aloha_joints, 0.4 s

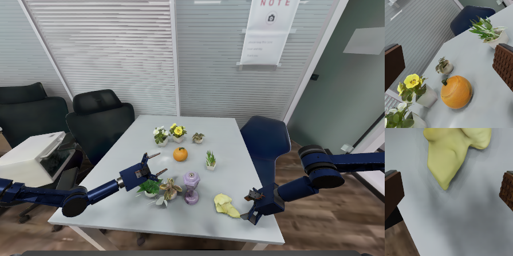R joints -17 15 -134 73 40 17, 285 -222 79, 20 37 -91, 87 -49 0, 75. L joints 47 29 -113 89 45 -110, 442 138 192, 66 -75 -8, -57 -42 -71, 74. Torso joints 30. Base. Camera 14 -1 668, 83 0 -55, 0 -100 0
[0.820, 0.501, -1.970, 1.558, 0.777, -1.926, 0.98, -0.296, 0.262, -2.336, 1.272, 0.705, 0.292, 1.00, 0.030, 0.000, 0.000, 0.000]

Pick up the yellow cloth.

[0.820, 0.501, -1.970, 1.559, 0.777, -1.926, 1.00, -0.373, 0.445, -2.252, 1.052, 0.714, 0.504, 1.00, 0.030, 0.000, 0.000, -0.002]
